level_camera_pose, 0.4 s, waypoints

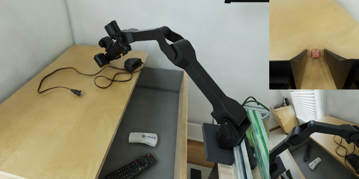R -150 457 824, -52 73 45, 65 -1 76, 38. Camera 472, 0 62 79, 100 0 0
R463614456448573545565499576038

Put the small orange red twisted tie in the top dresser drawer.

R463614456448573544565500576000
